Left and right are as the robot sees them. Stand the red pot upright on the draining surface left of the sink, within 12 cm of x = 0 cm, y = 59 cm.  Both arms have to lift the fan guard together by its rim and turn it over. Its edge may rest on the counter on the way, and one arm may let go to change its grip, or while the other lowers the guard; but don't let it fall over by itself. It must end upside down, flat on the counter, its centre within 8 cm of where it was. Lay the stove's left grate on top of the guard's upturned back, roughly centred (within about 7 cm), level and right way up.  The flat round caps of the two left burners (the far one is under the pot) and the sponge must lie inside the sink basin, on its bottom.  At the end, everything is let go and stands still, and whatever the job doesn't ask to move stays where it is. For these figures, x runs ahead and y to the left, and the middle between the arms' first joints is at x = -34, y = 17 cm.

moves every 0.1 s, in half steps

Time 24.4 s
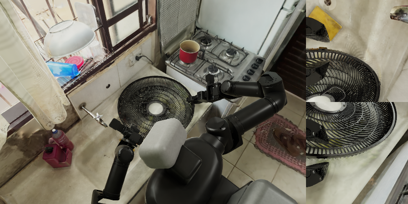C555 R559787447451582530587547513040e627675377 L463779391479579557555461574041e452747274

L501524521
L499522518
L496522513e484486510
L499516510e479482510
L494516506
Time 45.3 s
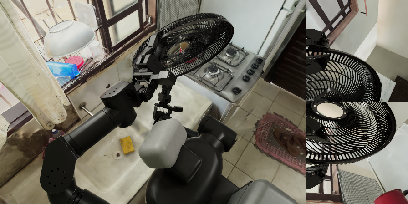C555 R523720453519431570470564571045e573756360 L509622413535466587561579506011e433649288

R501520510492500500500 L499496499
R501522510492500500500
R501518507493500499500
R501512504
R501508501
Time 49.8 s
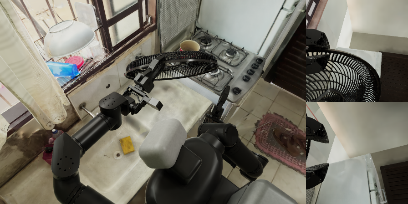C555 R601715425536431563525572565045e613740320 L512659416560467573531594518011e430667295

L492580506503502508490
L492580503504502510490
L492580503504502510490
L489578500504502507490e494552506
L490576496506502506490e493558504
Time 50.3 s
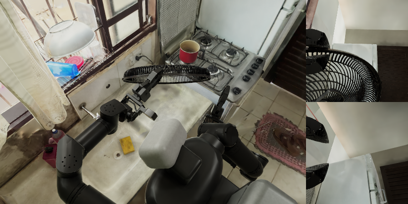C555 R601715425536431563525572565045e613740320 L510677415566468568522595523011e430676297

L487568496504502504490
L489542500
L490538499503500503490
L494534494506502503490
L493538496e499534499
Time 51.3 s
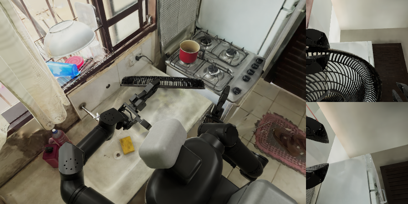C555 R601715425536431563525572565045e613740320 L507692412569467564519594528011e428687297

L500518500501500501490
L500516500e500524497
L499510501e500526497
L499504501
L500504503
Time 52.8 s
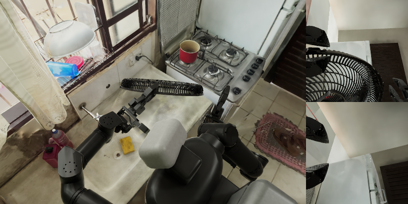C555 R601715425536431563525572565045e613740320 L505698408571466562519594530020e427692295

L465548459501506499500
L470546465
L470548465497504500500
L472552460496506501500e487524473
L470548467496504501500e489522475
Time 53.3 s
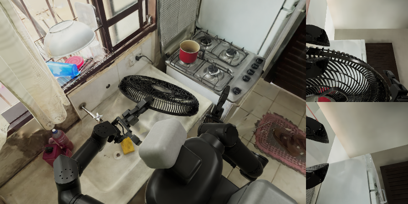C555 R601715425536431563525572565045e613740320 L498710399574467559520594528022e424696289

L470546470494502500500
L472552466493504501500
L475552469493504501500
L473552473492502503500
L476558470492504503500
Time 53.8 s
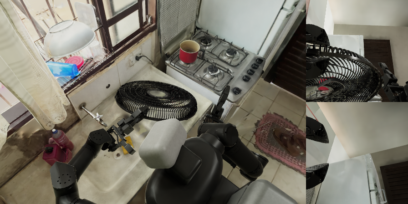C555 R601715425536431563525572565045e613740320 L493722391576471558520596522025e422699285

L476558473492504503500
L477564474487502504500
L476572476486502506500
L479570476486502506495
L482574479486502506495
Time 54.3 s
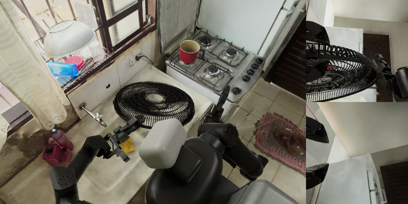C555 R601715425536431563525572565045e613740320 L487734386578477558518597514033e422702283

L482582479484504507495
L483580480483502508495
L486580486483502508495
L486584486482502507495
L489584486482502507495
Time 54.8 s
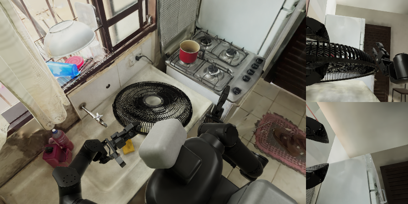C555 R601715425536431563525572565045e613740320 L483750383580487559514599503042e424705285

L490584487482504507495
L490588490480504508495
L493584490482502510495
L492582491483500508495
L489578497482498507495
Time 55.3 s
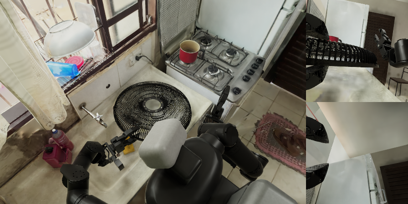C555 R601715425536431563525572565045e613740320 L481767383581498559510599490052e429711290

L490576496482500507495
L492552494489500506495
L493542496492500506495e513524499
L493542496490500504495e513526499
L494540497490498504495
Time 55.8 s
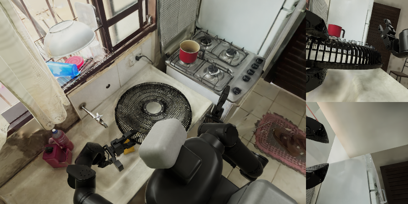C555 R601715425536431563525572565045e613740320 L479777383580506560507598481058e433717292

L496534499493498504495
L496530496493500504495
L496528496493500504495
L497526494494500503509
L497526494494500503500
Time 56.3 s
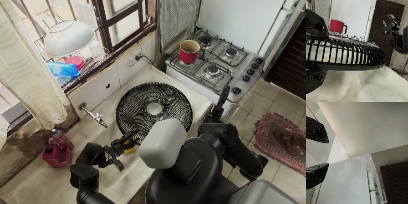C555 R601715425536431563525572565045e613740320 L478782384579509560506597478061e436719294

L497526494494500503500
L497522494494500503509
L497518494
L499512493
L499510493497502503509
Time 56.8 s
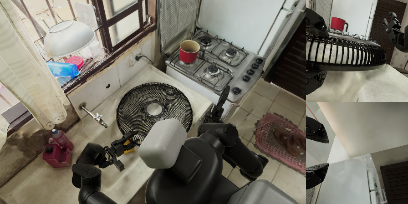C555 R601715425536431563525572565045e613740320 L478784384579510561506597476063e437720294

L499510493
L499508493
L500506494
L500504497e501508496
L500504497
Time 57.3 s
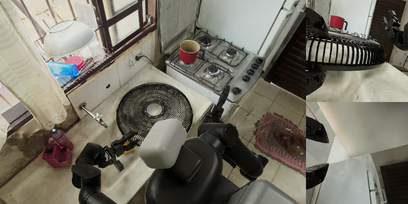C555 R601715425536431563525572565045e613740320 L478784384579512560504597475064e437720294

hold
hold
hold
hold
L500502500500500500516
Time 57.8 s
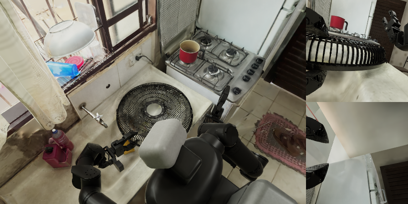C555 R601715425536431563525572565045e613740320 L478785383579512560504597475066e437721294

L500502500500500500516
L501498501501500499513
L500492503501500499505
L501492504
L500494503
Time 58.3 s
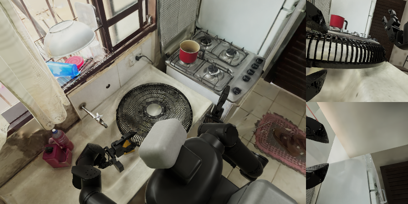C555 R601715425536431563525572565045e613740320 L478785383579512559504597475080e438721294

L499496501
L500496503
hold
hold
L480500477
L461500455
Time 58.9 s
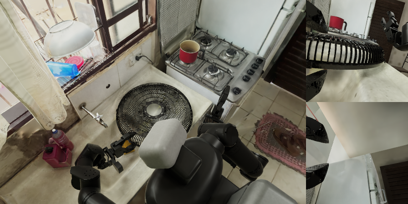C555 R601715425536431563525572565045e613740320 L476784380580511559505597476080e436720292

L444504443
L465502465
L473488465
L473470453
L465472456
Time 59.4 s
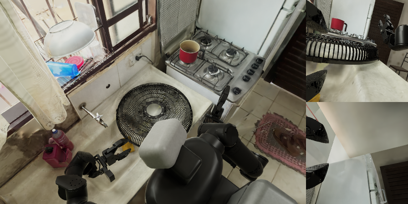C555 R601715425536431563525572565045e613740320 L467781369580512560505597475080e426715281

L482442465
L494412466
L496384479511500503500
L500382492518500504500
L507378504524502504500
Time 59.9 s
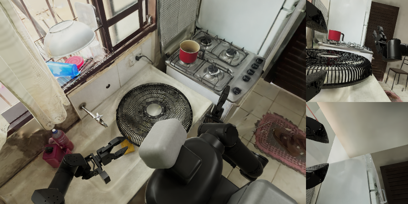C555 R601715425536431563525572565045e613740320 L467758364579509560502598483080e416701266

L507378510527502507500
L507378513527504507500
L506380511527504507500
L506380514528502509500
L507380513528502506500
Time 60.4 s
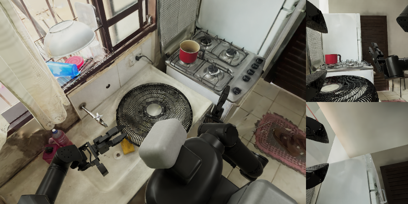C555 R601715425536431563525572565045e613740320 L469727367581499559496600507080e414690259

L506380511527502507500
L506380511527502507500
L506378514528502509500
L507380513527502507500
L507378513528502506500e501476501
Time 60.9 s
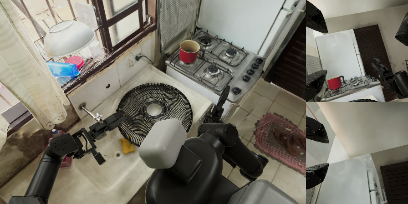C555 R601715425536431563525572565045e613740320 L471697370583490555491595530080e413681258

L507380513528502506500e503476506
L507380513527502507500
L508378514528502509500
L508378514528502509500
L508380514527502507500
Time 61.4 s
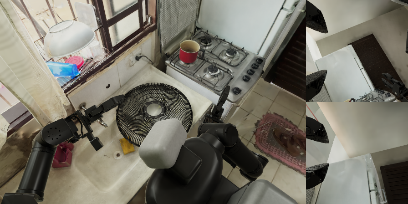C555 R601715425536431563525572565045e613740320 L473666373585482550487584552080e415673261

L507380513527502507500
L507380513527502507500
L508380514527502507500
L510380513527502507500
L506430508517502506500
